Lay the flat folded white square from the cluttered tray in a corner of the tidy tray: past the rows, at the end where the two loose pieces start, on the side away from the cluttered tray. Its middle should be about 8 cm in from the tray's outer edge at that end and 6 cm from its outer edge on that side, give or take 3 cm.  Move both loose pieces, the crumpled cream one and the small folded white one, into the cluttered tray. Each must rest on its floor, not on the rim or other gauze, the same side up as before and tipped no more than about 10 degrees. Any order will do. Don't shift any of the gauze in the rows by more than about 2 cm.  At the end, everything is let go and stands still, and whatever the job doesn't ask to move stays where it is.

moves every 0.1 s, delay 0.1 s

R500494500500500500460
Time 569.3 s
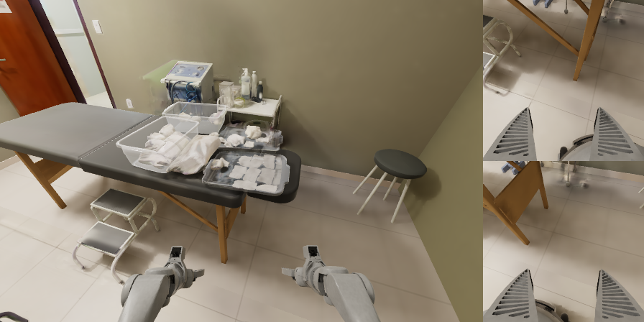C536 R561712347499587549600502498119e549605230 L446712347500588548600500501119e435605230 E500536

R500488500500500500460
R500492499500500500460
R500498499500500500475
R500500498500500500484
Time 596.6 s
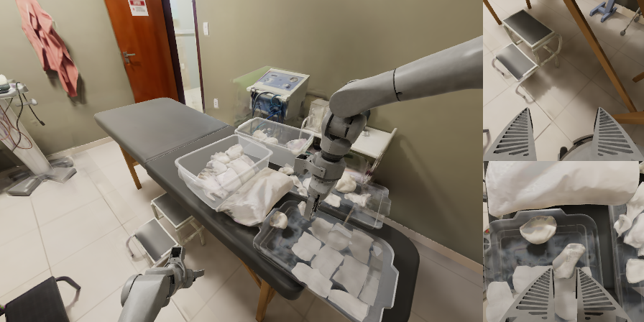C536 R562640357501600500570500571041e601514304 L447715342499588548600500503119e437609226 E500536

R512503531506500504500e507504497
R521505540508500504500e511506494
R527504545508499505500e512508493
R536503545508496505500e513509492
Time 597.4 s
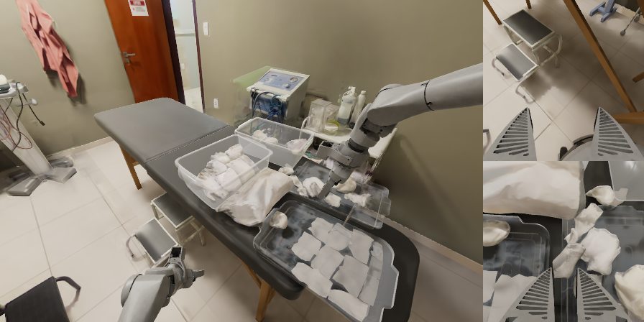C536 R584640384489598515560494580041e609519299 L447715342499588548600500503119e437609226 E500536

R566507484496487496500e515510487
R566507472493487495500e513509488
R563507466491488494500e511508490
R556505465491491494500e508507492
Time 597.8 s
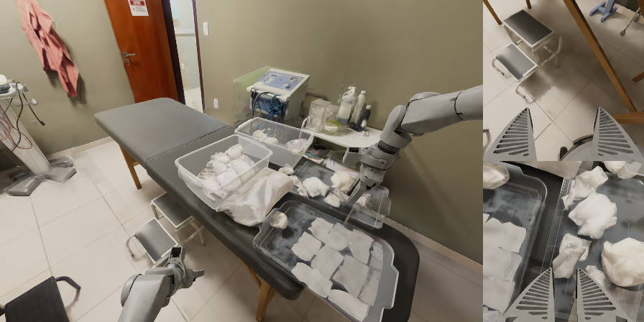C536 R609643376493600506542498591041e614522294 L447715342499588548600500503119e437609226 E500536

R544504470492494495500e506506494
R528502481495496497500e504504496
R514502491498498498500e502502498
R507502496
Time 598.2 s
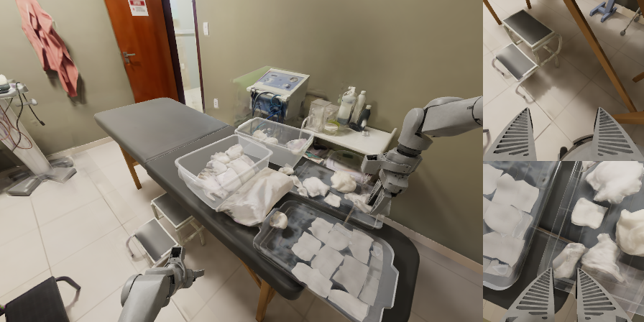C536 R623643366498600496534504594041e617524292 L447715342499588548600500503119e437609226 E500536

R504502498
R504501499
R504501499
R504501499
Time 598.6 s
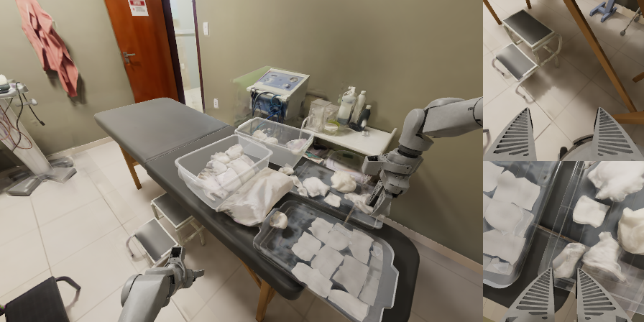C536 R623644366498600496534504594041e617524291 L447715342499588548600500503119e437609226 E500536

R503501500
hold
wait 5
R500506502
R501511503
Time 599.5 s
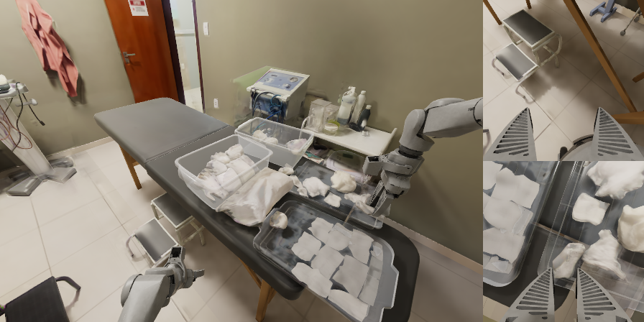C536 R625644366499600496534504594041e617524292 L447715342499588548600500503119e437609226 E500536

R497514503
R495513503
R495509502
R494506502
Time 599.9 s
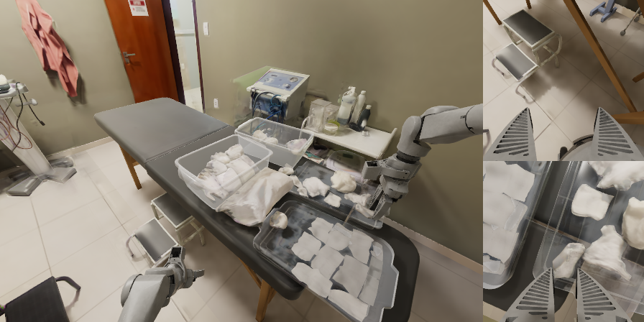C536 R626649366500600496534504594041e616527293 L447715342499588548600500503119e437609226 E500536

R494505503
R494503503
R494502503
R494501503
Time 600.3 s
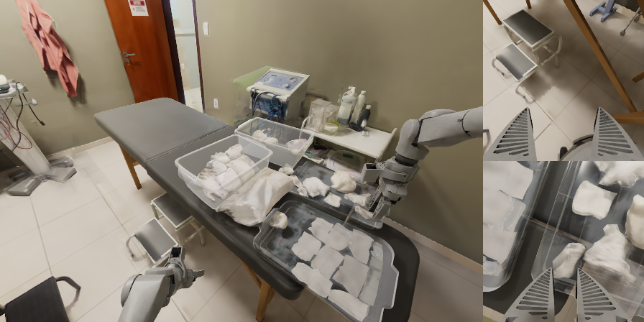C536 R626651365500600495534504594041e616529293 L447715342499588548600500503119e437609226 E500536

R495500503
R495499504500499501514
R494499504500499501509
R494500502
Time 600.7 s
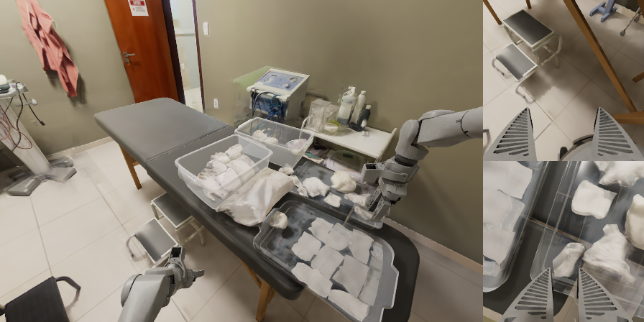C536 R626652366500600496534504594048e615529293 L447715342499588548600500503119e437609226 E500536

R494499501
R495500501
R497499501
R499493501500500500508
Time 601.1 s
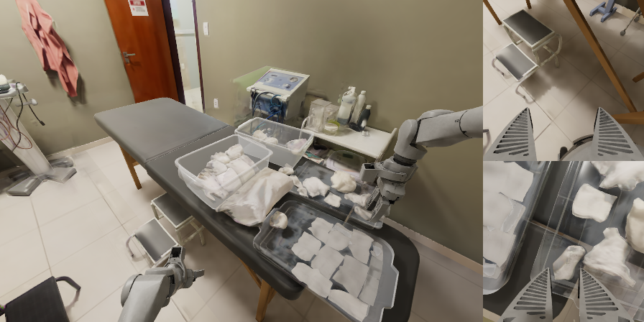C536 R625652366499600496533504594050e615529293 L447715342499588548600500503119e437609226 E500536

R500488501500500500508
R502485501500501500505
R504488499
R504489498500500499526
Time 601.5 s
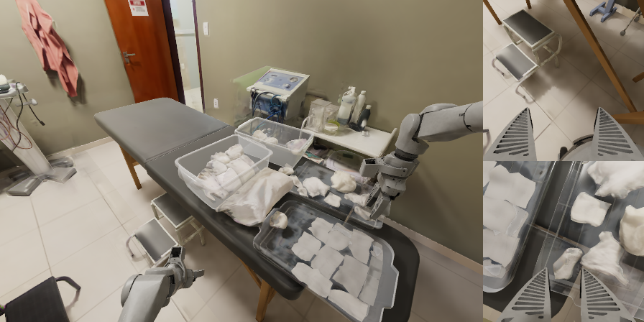C536 R623647367498600496534504594057e616527293 L447715342499588548600500503119e437609226 E500536

R504487498499500499526
R504488499499500499513
R505494500
R505499499
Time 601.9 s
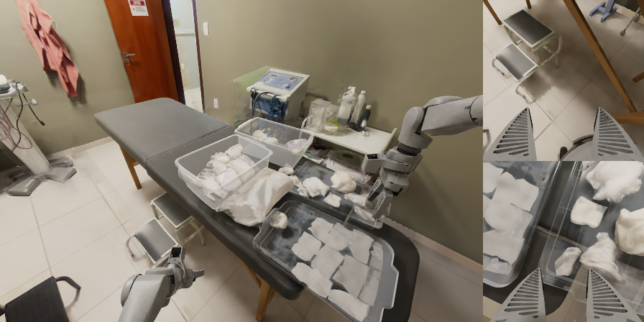C536 R623643367498600496533505594082e616524293 L447715342499588548600500503119e437609226 E500536

R504501497
R504501497
R504500498
R505500498
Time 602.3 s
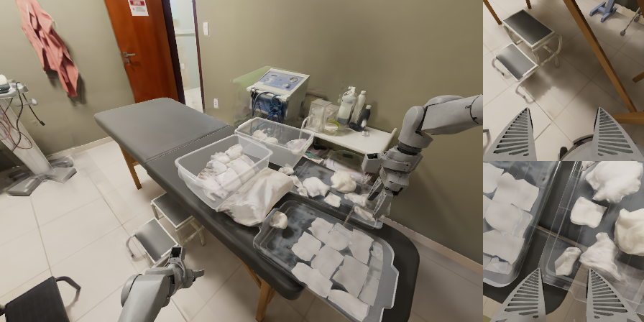C536 R623642367498600496533505594082e616524293 L447715342499588548600500503119e437609226 E500536

R503500499
hold
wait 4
R497501504501502501500e500500501
R487502514504507503500e497501504
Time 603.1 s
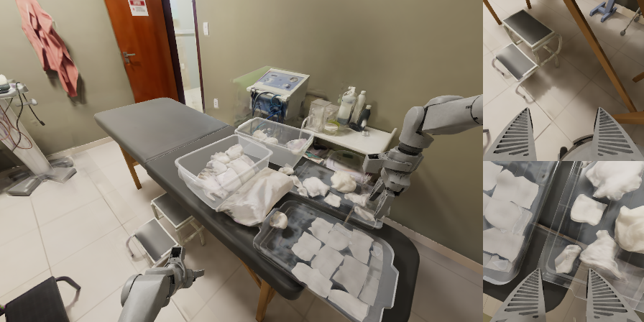C536 R624642367499600495534505594082e616524293 L447715342499588548600500503119e437609226 E500536

R475503527506513505500e493502508
R465504534507517507500e489504512
R461504537507519508500e487505514
R463505533506519507500e486505514
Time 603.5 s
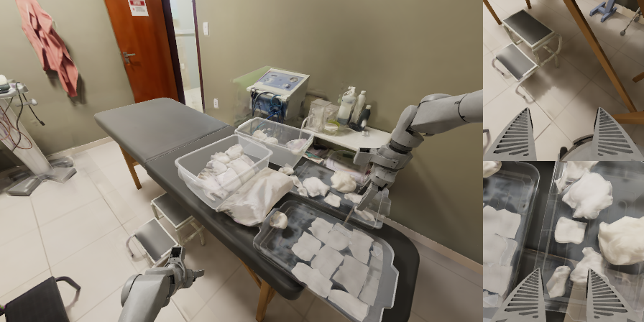C536 R614643378490599505552501585082e613525296 L447715342499588548600500503119e437609226 E500536

R466505527504518506500e487505513
R471505519502514505500e489505510
R482504511501509503500e492504507
R491502505500504501500e497502503
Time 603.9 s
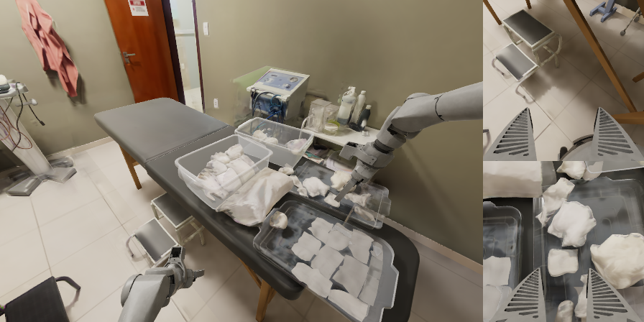C536 R602645387485598512570502571082e609526300 L447715342499588548600500503119e437609226 E500536

R496500502
R498500502
R498501501
R498501501
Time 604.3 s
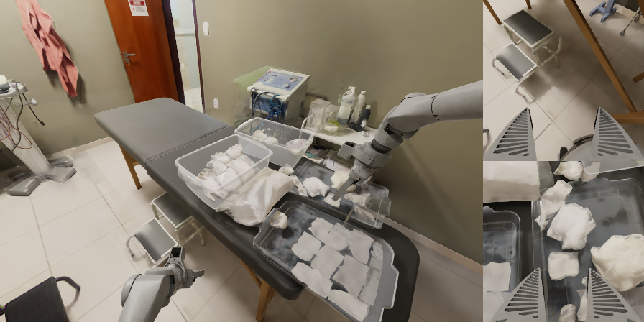C536 R601645388485598513572502570082e608527301 L447715342499588548600500503119e437609226 E500536

R497500501
R498500501
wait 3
R499504502
R499508502
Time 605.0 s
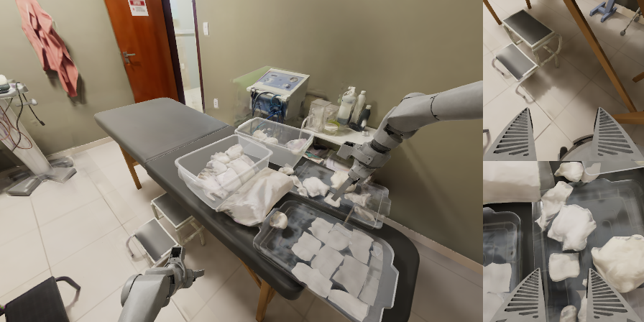C536 R600645388484598513572502570082e608527301 L447715342499588548600500503119e437609226 E500536

R498509502
R497508502501500501500
R497507503
R498504501
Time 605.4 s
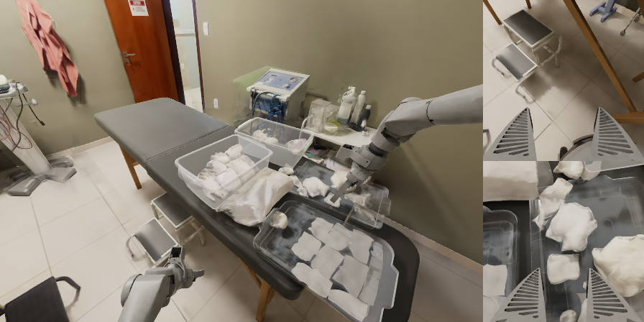C536 R600648388484598513572502570082e607529301 L447715342499588548600500503119e437609226 E500536

R498504501
R497504502
R497505503
R497504503
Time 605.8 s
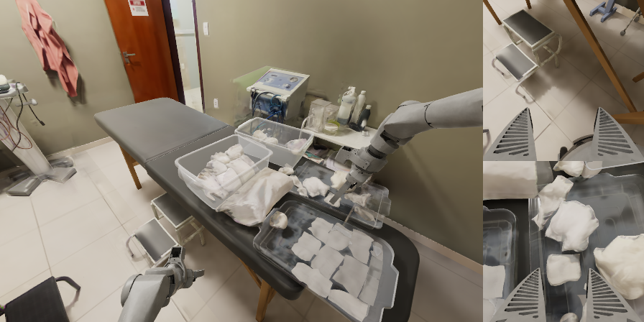C536 R600650388484598513572502570082e607531301 L447715342499588548600500503119e437609226 E500536

R497504502
R497504501
R497503501
R497502502
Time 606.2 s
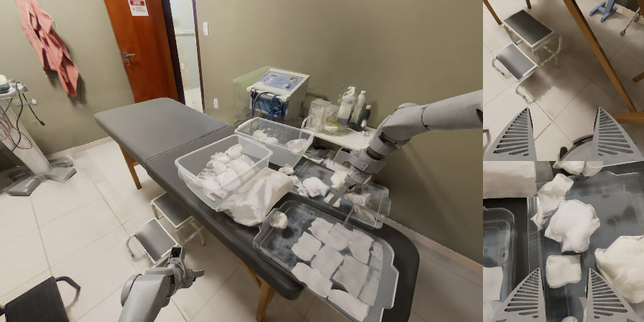C536 R600652389484598513572502570082e606532302 L447715342499588548600500503119e437609226 E500536

R498502503
R498502503
R497502502
R496501501
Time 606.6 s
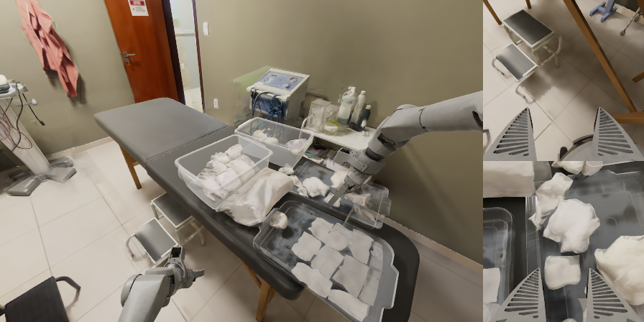C536 R600653389484598513572502570082e606533302 L447715342499588548600500503119e437609226 E500536

R497501501
R497502501
R497502501
R497502501
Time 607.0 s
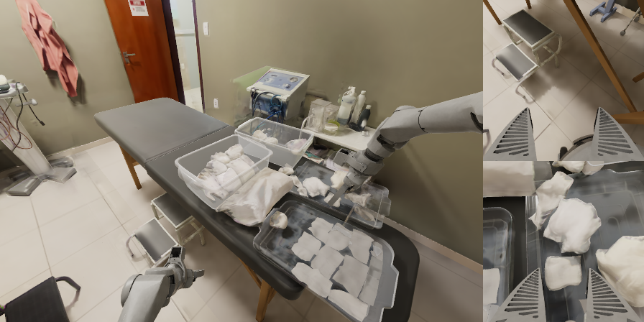C536 R599654389484598513572502570082e606533302 L447715342499588548600500503119e437609226 E500536

R498502502
R498502502
R498502502
R498501502
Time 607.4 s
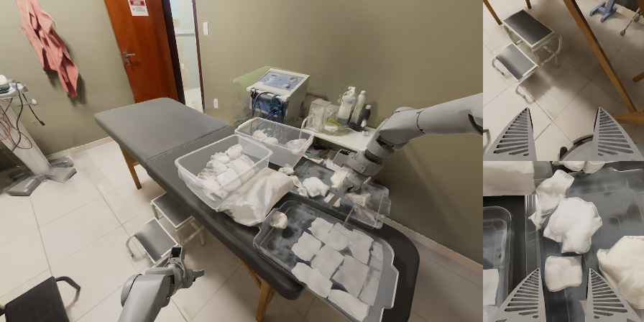C536 R599655389484598513572502570082e605534302 L447715342499588548600500503119e437609226 E500536

R498500501
R497500501
R497500501
R498500501
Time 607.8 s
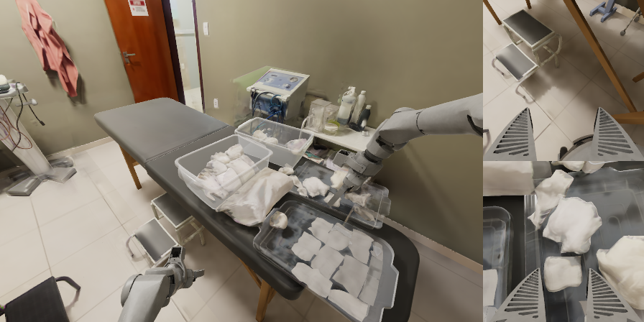C536 R599655389484598514572502570082e605535303 L447715342499588548600500503119e437609226 E500536

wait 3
R499501500
hold
R500501500500500500495
R500501500500500500495
R500501500500500500494
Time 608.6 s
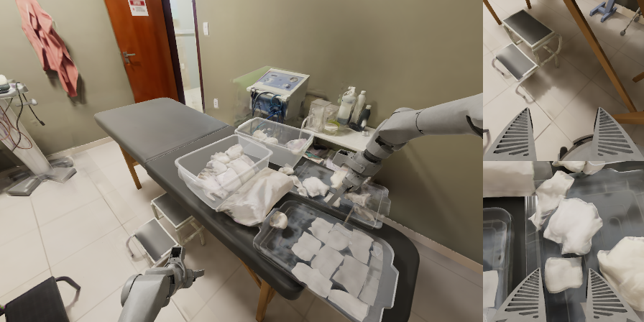C536 R599655389484598514572502570079e605535303 L447715342499588548600500503119e437609226 E500536

R501501500500500500494
R501501500500499500494
R501501499500500500494
R501501499500500499494
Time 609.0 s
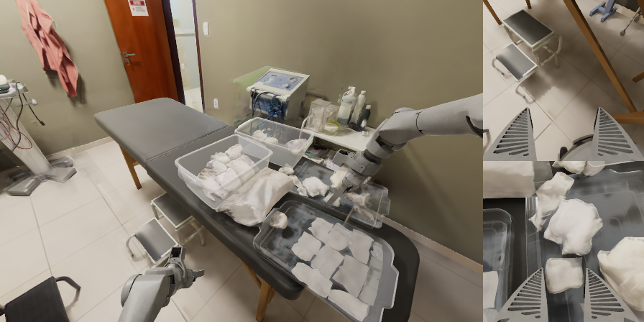C536 R598655390483598514571502570071e605535303 L447715342499588548600500503119e437609226 E500536

R501501499500500499494
R501501499500500500495
R501501499500500500495
R501501499500500500507
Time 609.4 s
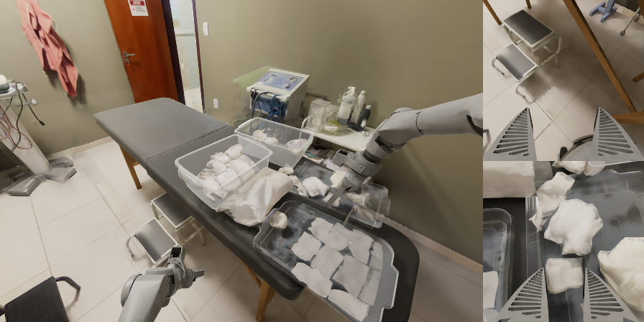C536 R598655390483598514571502570069e605535303 L447715342499588548600500503119e437609226 E500536

hold
R502501499
R502501499
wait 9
R501499499
R501497499
R502492498
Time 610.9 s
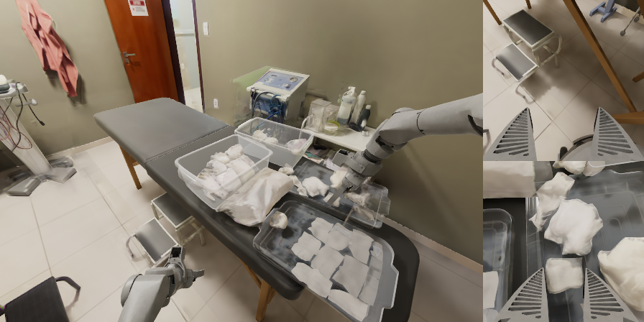C536 R598655390483598514571502570069e606534302 L447715342499588548600500503119e437609226 E500536

R505487497
R507485497
R507485498
R507486495
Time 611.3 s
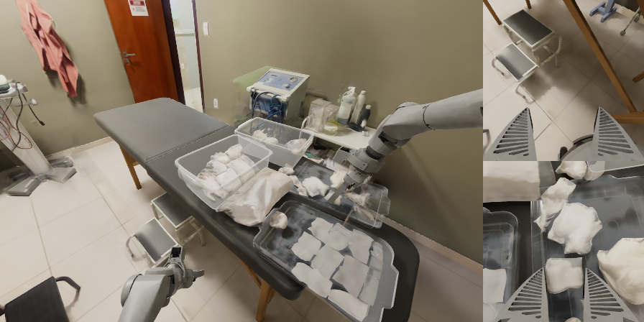C536 R598650389483598514571503570069e607530301 L447715342499588548600500503119e437609226 E500536

R508487492
R509488491
R508488492
R508488492
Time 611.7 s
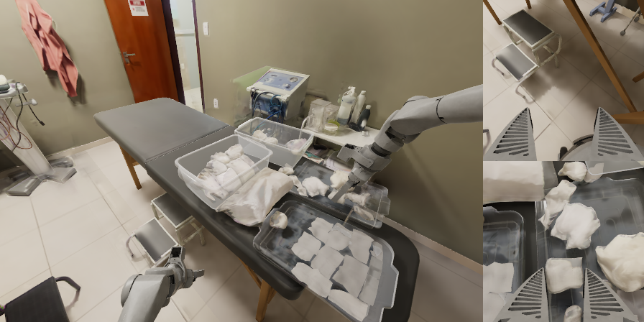C536 R599646386483598514571503570069e610525298 L447715342499588548600500503119e437609226 E500536

R508488491
R509488491
R508488491
R506492495
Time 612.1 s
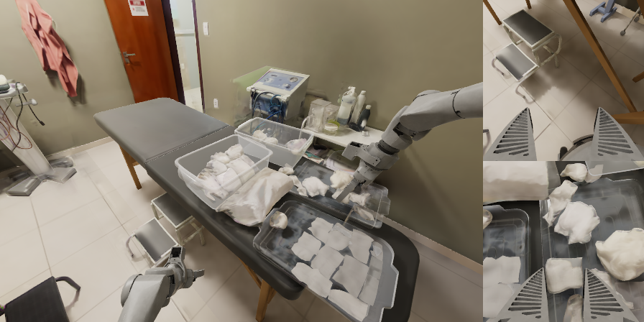C536 R601641382483598514571503570069e613521295 L447715342499588548600500503119e437609226 E500536

R505497499
R505500499
R505500499
R504500499
R504500499
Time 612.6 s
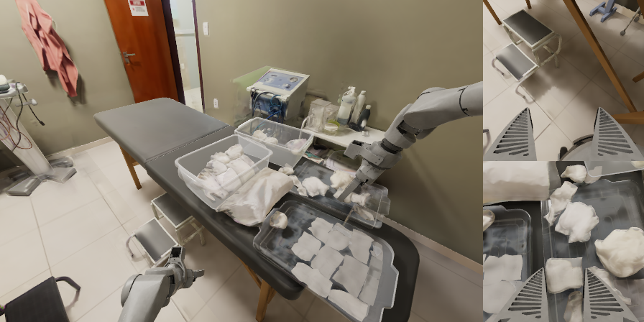C536 R601640381483598514571502570069e614520294 L447715342499588548600500503119e437609226 E500536

R503500499
R502500499
hold
hold
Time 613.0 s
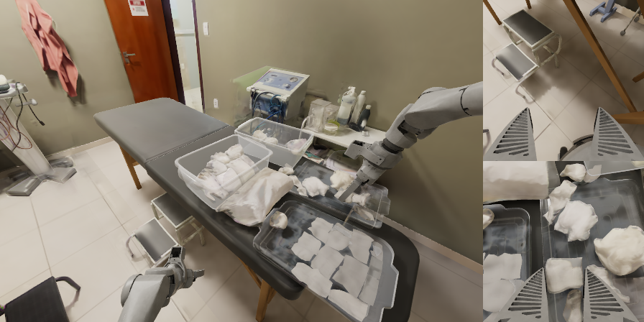C536 R602640381483598514571502570069e614520294 L447715342499588548600500503119e437609226 E500536

hold
R497501501e499500502
R486503502501500501500e498499502
R470504502502499502500e498498502
R455505501502499503500e497496502
R442503500503499505500e497494503
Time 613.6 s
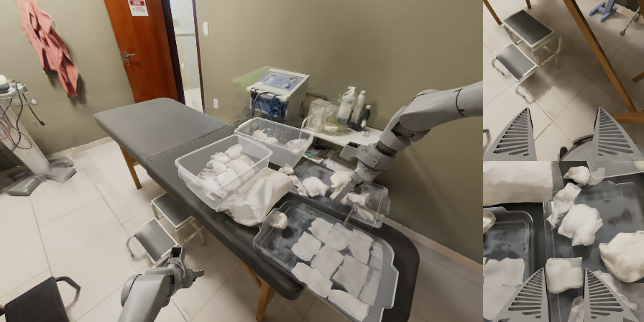C536 R596641381483597516571501570069e614519294 L447715342499588548600500503119e437609226 E500536

R435503494503499505500e497493502
R430501488503499504500e497492502
R429500479502499503500e496491502
R431500469e496490502
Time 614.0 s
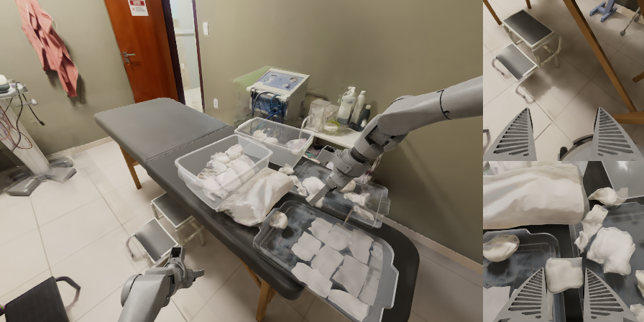C536 R571643378478595520571502570069e613516295 L447715342499588548600500503119e437609226 E500536

R436498462e496490502
R444497455499498500500e496490502
R452496450498498499500e496491502
R461496447497498497500e496492502
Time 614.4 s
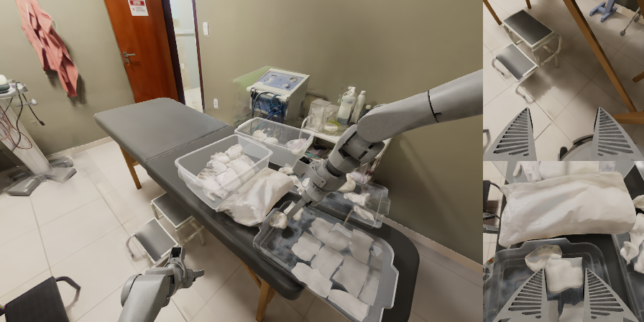C536 R548643362478596519571502571069e611513296 L447715342499588548600500503119e437609226 E500536

R470495448497497496500e496492502
R479495452498497496500e497492501
R485495460498497497500e498493500
R489495470499497498500e498495501
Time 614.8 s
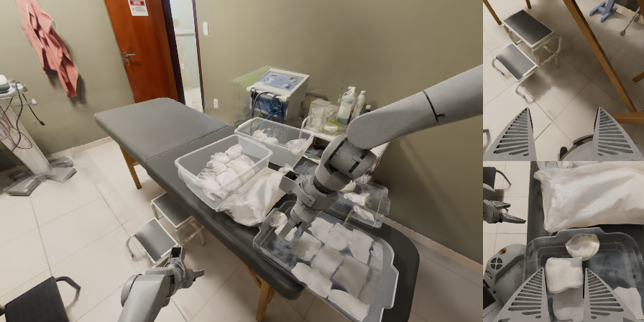C536 R538642341483597515569501573069e610510296 L447715342499588548600500503119e437609226 E500536

R493496482e498497501
R495497493e499499501
R497499499
R498499500
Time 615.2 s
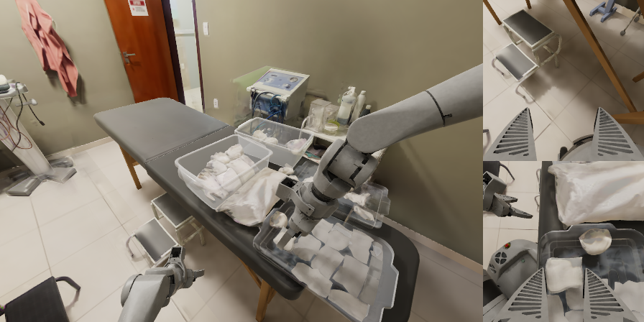C536 R536641335485598514567500574069e609509296 L447715342499588548600500503119e437609226 E500536

R498499500
R498500500
R498500500
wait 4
R496504503
R493509506499500499500
R492511508
R495507505
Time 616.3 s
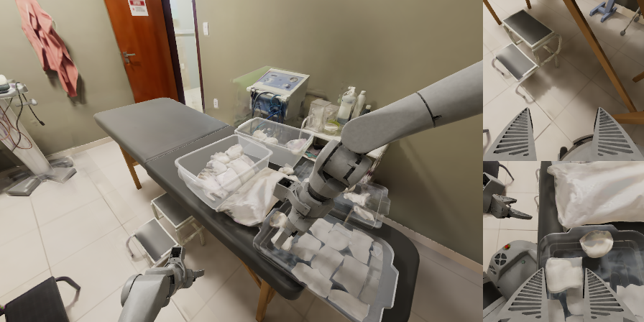C536 R534643337485598514567500574069e608510298 L447715342499588548600500503119e437609226 E500536

R495508504
R493510505
R493513505
R495508504
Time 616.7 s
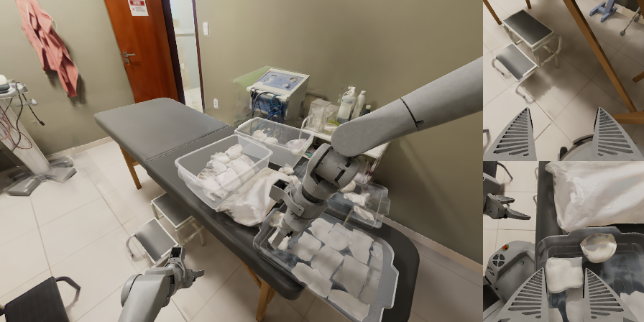C536 R533647338485598514568500574069e605512301 L447715342499588548600500503119e437609226 E500536

R496509503
R496512504
R496514504
R496509502
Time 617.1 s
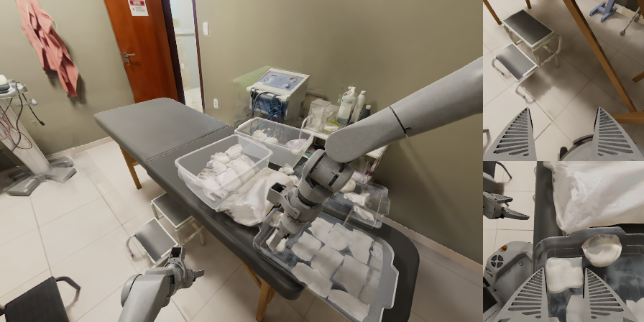C536 R532651339485598513568500574069e603515303 L447715342499588548600500503119e437609226 E500536

R497506501
R498505503
R498504503
R498503502
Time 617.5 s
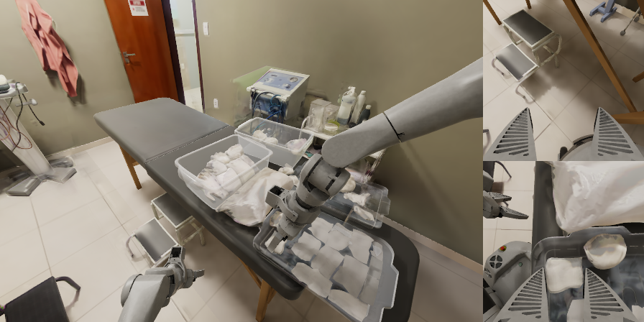C536 R531654340485598513568500574069e602516304 L447715342499588548600500503119e437609226 E500536

R499501502
R499500502
R499500502500500500514
R499500502500500500509
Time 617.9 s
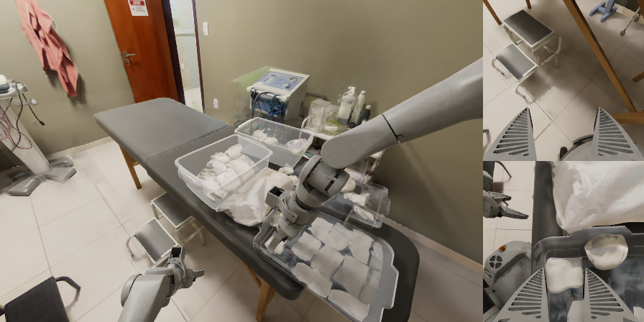C536 R531655340485598513568500574071e602517304 L447715342499588548600500503119e437609226 E500536

hold
hold
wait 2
R501494499
R502488498
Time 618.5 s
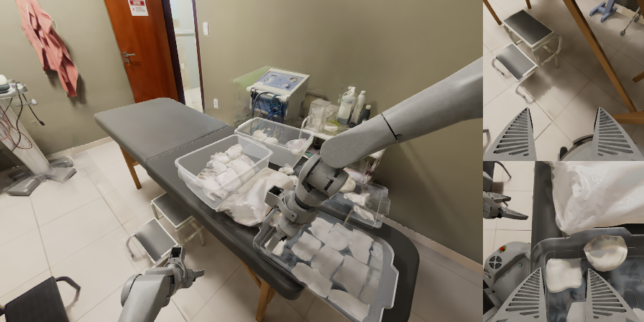C536 R531654340485598513568500574078e602517304 L447715342499588548600500503119e437609226 E500536

R502485498
R502484498
R501489499
R501489499500500500508
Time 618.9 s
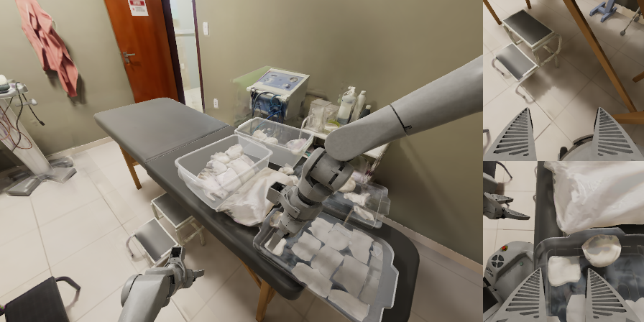C536 R532649339485598513568500574078e603513302 L447715342499588548600500503119e437609226 E500536

R502487497500500500508
R502484498500500500505
R503484498
R502489499
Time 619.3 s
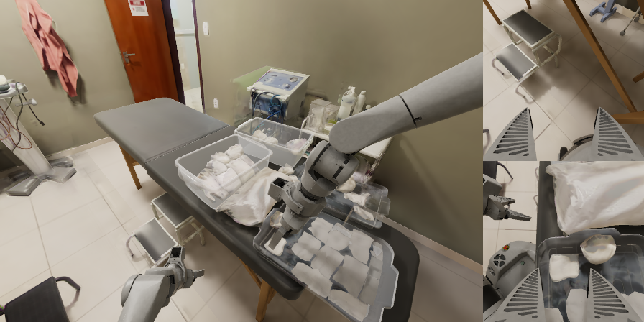C536 R532645338486598513568500574085e604511301 L447715342499588548600500503119e437609226 E500536

R500495500
hold
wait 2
R497500504502503501500e503502498
R493501516505511504500e507509497
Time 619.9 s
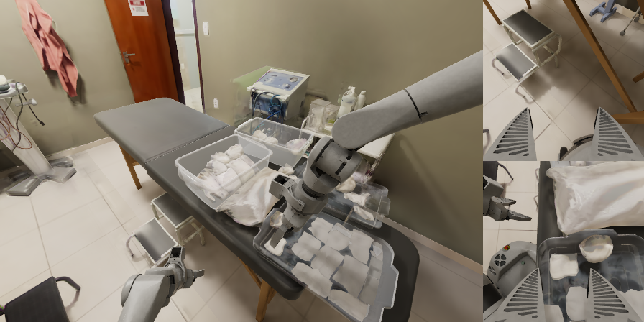C536 R533643339486598514568500573085e605510300 L447715342499588548600500503119e437609226 E500536

R494502529508521506500e511516496
R504503535509528504500e513521495
R519504531508531502500e513523494
R528507519505529500500e512520493
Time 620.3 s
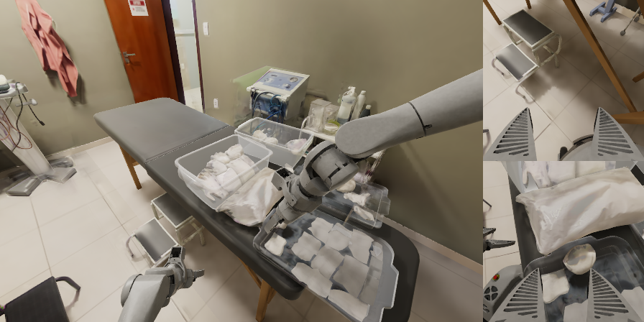C536 R533642351487595529587497549085e609515298 L447715342499588548600500503119e437609226 E500536

R524506508502520499500e508514495
R510504502500508500500e503507498
R502502500
hold
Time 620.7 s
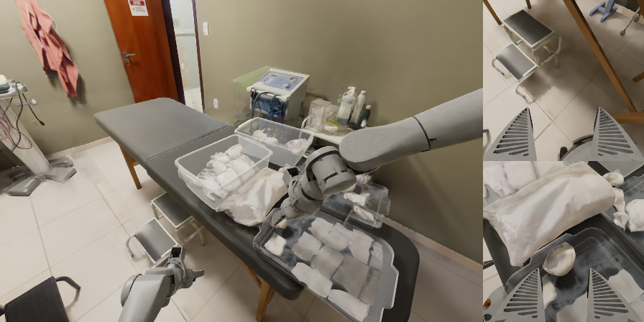C536 R540644354495594534596495528085e611520297 L447715342499588548600500503119e437609226 E500536

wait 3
R498505503
R495508507
R494508507
R494510507
